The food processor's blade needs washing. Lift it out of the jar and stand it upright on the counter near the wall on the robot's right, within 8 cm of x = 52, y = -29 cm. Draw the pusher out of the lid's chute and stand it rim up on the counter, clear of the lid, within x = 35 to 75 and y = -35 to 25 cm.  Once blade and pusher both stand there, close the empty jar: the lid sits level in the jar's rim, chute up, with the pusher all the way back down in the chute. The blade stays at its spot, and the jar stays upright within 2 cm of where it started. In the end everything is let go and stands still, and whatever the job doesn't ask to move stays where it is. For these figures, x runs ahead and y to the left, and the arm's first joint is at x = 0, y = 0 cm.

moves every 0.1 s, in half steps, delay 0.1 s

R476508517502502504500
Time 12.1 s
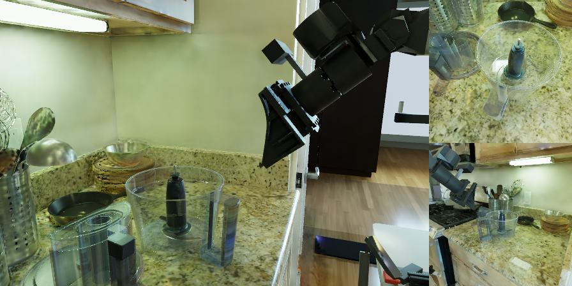C514 R518540385427563526535502594074

R452514533503504505500
R434522547504504508500
R425530555504506508500
R422526558505506509500
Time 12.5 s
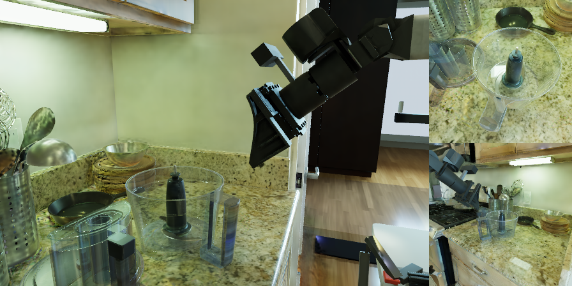C514 R511543390426561528537502593074

R422518555507506513500
R419514555509506515500
R418514557509506515500
R422514558507506513500
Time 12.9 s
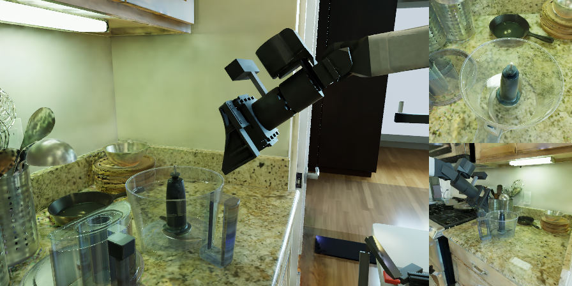C514 R499547397424557531539502592074

R422522558508506512500
R423528556507506511500
R430530548505504509500
R432538545505504509500
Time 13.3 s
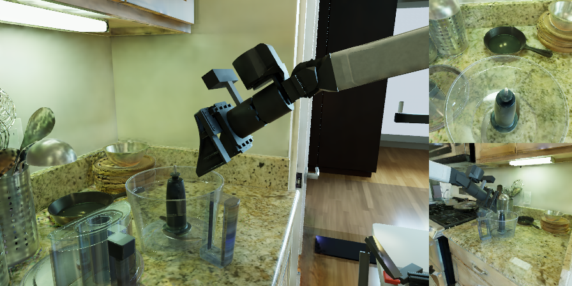C514 R488552405422552534541501591074

R438540542505504507500
R441540537505504507500
R459528528503502505500
R465526523
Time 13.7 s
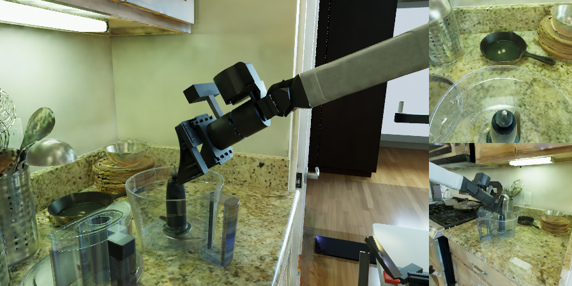C514 R480558409421550535541501591074

R470522522
R468524523
R474532520
R482534516
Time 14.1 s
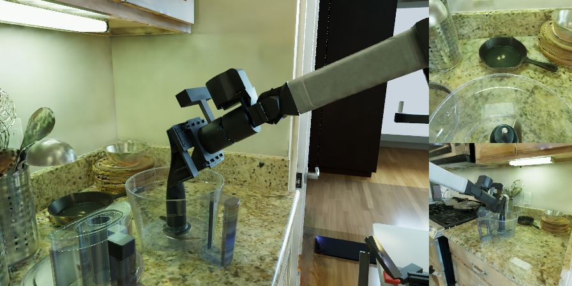C514 R475559412420547536541501591074

R483532515500502500500
R484528513
R483528515
R483530515
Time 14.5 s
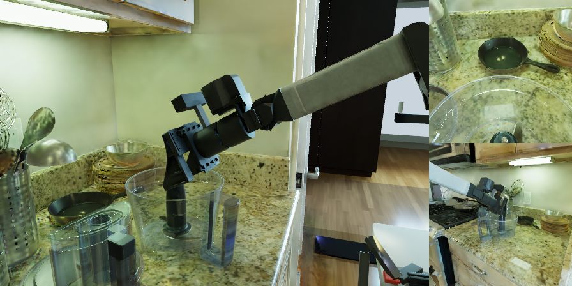C514 R473560413419546536541501591074

R487528513
R492524509
R497520507
R497518507
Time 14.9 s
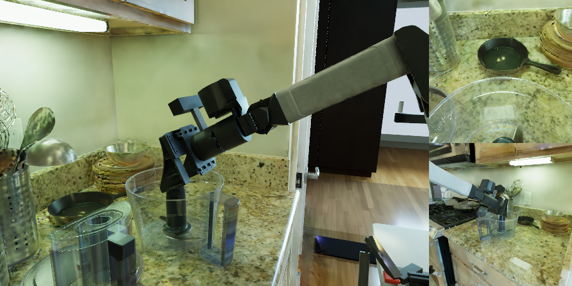C514 R472562413419546536541501591074

R499518507
R499520507
R499520507
R501516506
R500508503
hold
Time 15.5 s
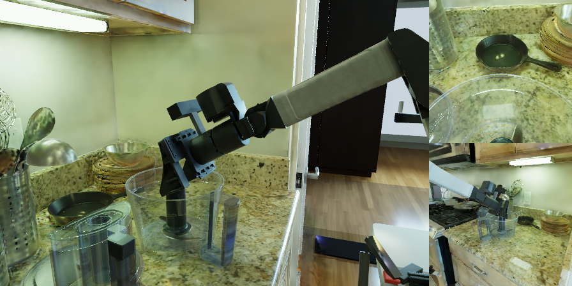C514 R472565414420547537542501591074

R500496500
hold
hold
hold
R501498498500500500460
